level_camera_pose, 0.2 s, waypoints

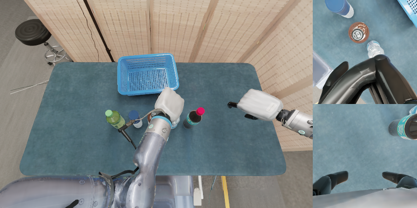R 334 489 171, 0 100 1, -83 0 56, 57, tips -12 93 120, -25 140 134, -27 83 82, -42 84 70, -57 82 62. L 37 465 166, 0 100 0, 59 0 81, 56, tips 18 90 124, 34 136 135, 32 80 80, 45 82 66, 61 82 59. Camera 740, 1 92 38, 100 -1 0
R584622293500600501417500556057t500500500i500500500m500500500r500500500l500500500 L509616291500600500559500581056t500500500i500500500m500500500r500500500l500500500

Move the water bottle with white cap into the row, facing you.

R584622293500600501417500556062t500501499 L503615290500600500565500576062
